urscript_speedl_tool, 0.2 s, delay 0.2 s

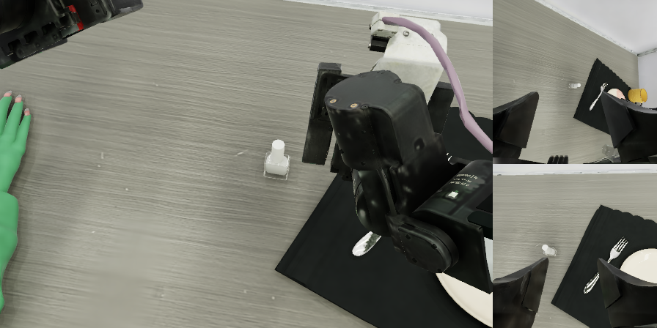R 123 529 439, 6 37 93, 99 7 -10, 67. L -147 407 476, 35 44 82, 85 -53 -8, 87. Camera 717, 0 81 59, 100 0 0

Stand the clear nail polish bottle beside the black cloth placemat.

speedl(in_tool([-0.114, -0.087, 0.036, -0.04, 0.12, -0.08]), a=5) # right
rq_move(71) # right
speedl(in_tool([0.000, 0.000, 0.000, 0.00, 0.00, 0.00]), a=5) # left
rq_move(0) # left
